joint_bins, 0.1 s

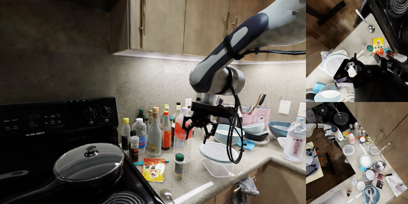R joints 18 22 -17 -111 20 136 26, 638 47 200, 8 12 -99, 57 81 15, 71. Camera 172 475 490, 89 -42 -20, -42 -91 2

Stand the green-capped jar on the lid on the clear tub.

130 133 128 133 128 126 131 206
